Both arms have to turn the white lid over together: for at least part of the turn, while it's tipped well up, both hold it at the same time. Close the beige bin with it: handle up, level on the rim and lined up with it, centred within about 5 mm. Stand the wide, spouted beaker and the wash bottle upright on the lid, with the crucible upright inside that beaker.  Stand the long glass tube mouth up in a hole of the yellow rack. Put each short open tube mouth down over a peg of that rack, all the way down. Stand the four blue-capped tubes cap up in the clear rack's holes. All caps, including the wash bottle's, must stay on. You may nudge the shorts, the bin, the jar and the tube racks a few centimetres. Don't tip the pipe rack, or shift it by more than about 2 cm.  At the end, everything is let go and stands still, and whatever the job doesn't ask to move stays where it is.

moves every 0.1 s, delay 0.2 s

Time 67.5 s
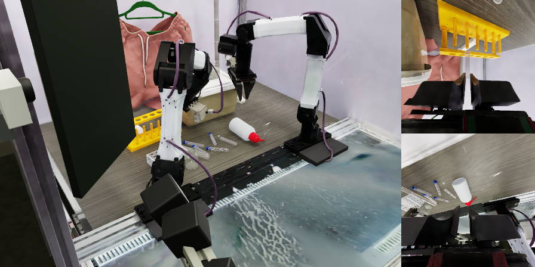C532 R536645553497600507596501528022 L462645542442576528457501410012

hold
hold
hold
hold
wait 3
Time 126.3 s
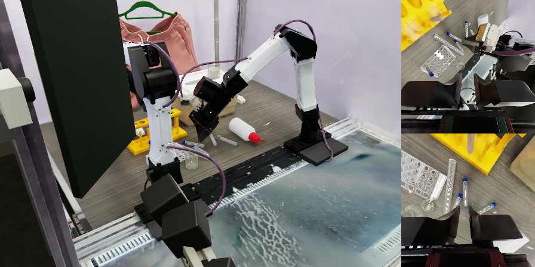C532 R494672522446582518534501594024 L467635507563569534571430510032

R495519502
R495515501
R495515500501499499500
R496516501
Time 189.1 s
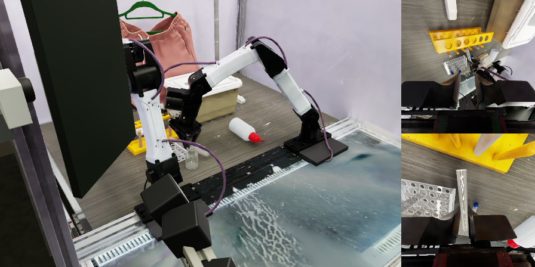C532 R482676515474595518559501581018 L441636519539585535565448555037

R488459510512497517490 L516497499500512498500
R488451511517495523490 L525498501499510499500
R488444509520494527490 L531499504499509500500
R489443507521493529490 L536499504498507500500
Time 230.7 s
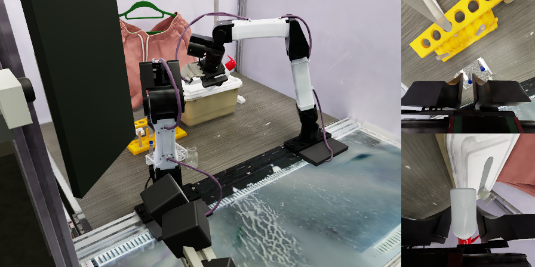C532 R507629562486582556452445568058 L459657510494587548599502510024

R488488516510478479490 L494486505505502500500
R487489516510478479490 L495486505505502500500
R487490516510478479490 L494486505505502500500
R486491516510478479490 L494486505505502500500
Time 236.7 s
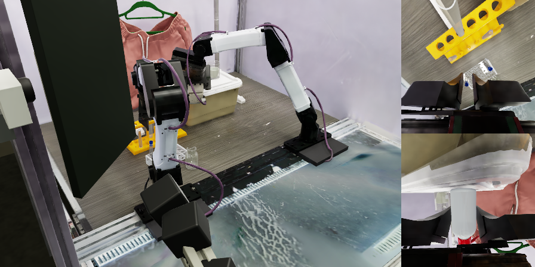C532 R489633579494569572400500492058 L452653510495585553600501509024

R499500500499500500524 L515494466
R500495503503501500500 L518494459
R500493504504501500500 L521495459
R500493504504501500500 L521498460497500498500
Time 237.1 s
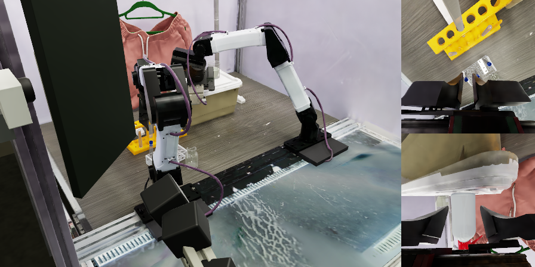C532 R489636578494573568400500491085 L454650504493584555600502509024

R503489496504502499500 L516503470496500498500
R507487488504503498500 L510507479495499498500
R507486481503502498500 L505510488495499498500
R506488475502501498500 L504511492495500498500
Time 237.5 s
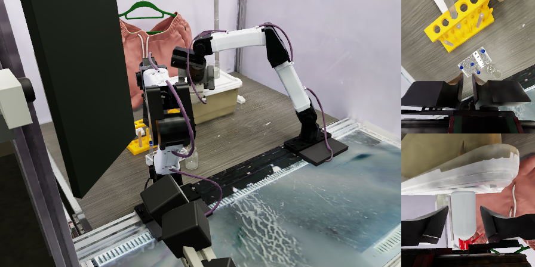C532 R490633578494572569400500492085 L459646497493582556600502508024

R504490474 L503510494496500498500
R504490478 L503510495496500499500
R504492483 L503508495497500499500
R504498489502502498500 L502505497
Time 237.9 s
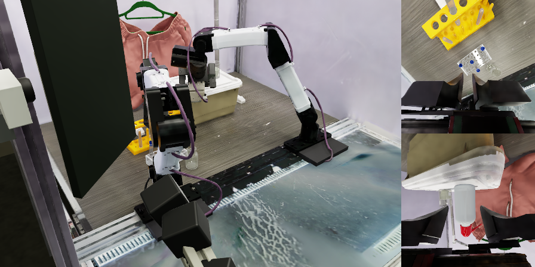C532 R490629571494572569400500492085 L459648495494584554600502509024

R502501491502501498500 L501502499
R501502491502501498500
R499500490
R498498489
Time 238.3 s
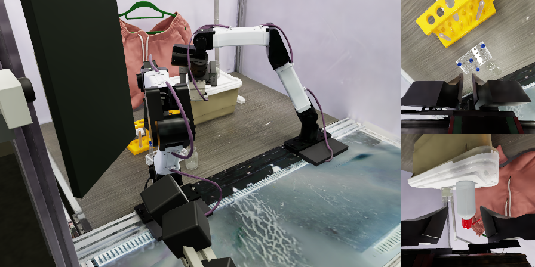C532 R491627568494572569400500493085 L460649494494585552600501509024

R498499489502500499500
R499500490
R499502493
R499502495
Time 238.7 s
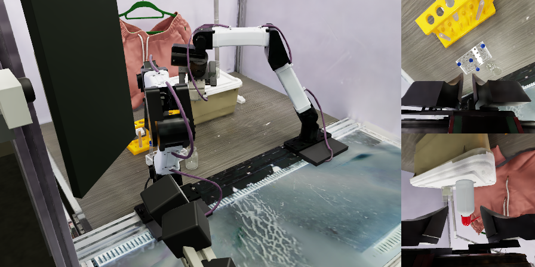C532 R491625565494572569400499492085 L460650494494585552600501509024

R499503497
R499504498
R499503498
R499503498
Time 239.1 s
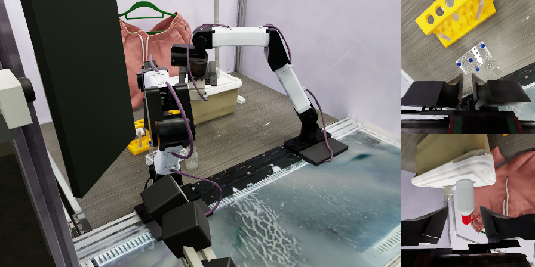C532 R491625564494572569400499493085 L460650494494585552600501509024

R499503498
R499502498
hold
hold
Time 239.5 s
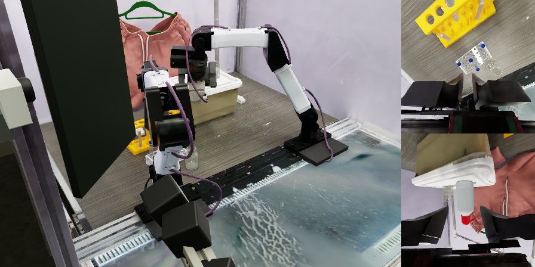C532 R491626564495571570400500493085 L460650494494585552600501509024

hold
hold
hold
hold
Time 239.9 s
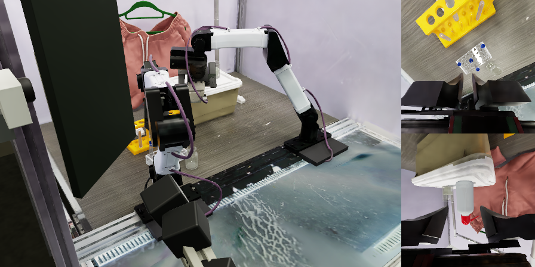C532 R491626564495571571400500493085 L460649494494585552600501509024

hold
hold
hold
hold
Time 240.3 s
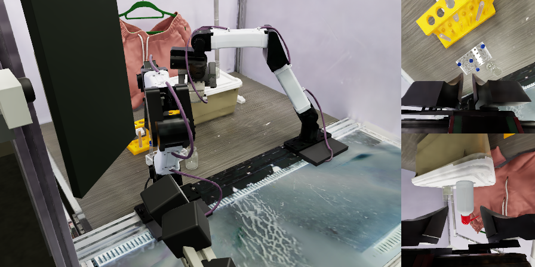C532 R491626564495571571400500493085 L460649495494585553600501509024

hold
hold
hold
hold
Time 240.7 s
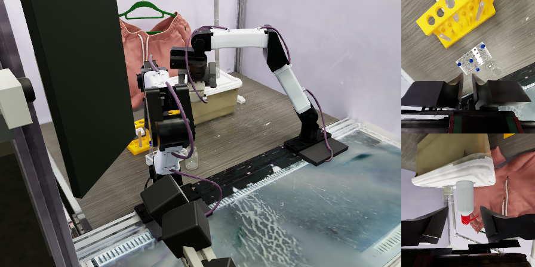C532 R491626564495571571400500493085 L460649495494585553600501509024

done
